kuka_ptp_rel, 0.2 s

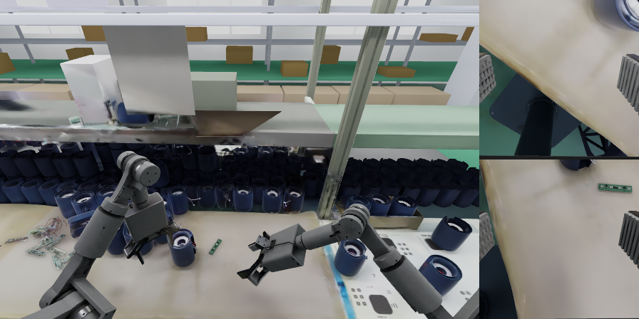R joints -73 91 75 -113 41 79 -25, 444 -20 187, 24 64 -73, 93 -36 0, 81. L joints 36 110 -86 -86 -10 131 -78, 472 244 187, -1 1 -100, 64 -77 -1, 81. Torso joints 154. Base. Camera 54 -2 790, 84 0 -55, 0 -100 0

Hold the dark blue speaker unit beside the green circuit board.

SET_base({forward 9.6, left -1.4, turn_left 0.00})
